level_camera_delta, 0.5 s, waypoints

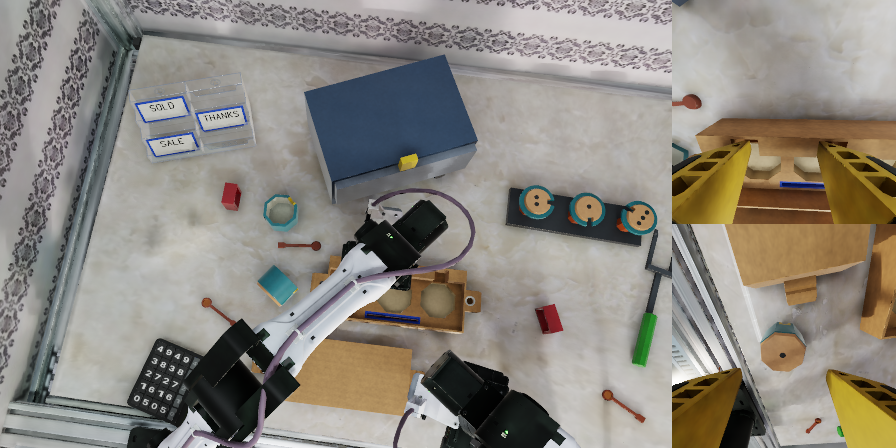R 198 863 -80, 1 100 0, 30 0 95, 81. L 65 905 147, -2 100 10, 99 3 -12, 61. Camera 946, 0 97 24, 100 0 0

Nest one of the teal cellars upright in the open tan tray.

R500500500500500500501 L454438529522530485520
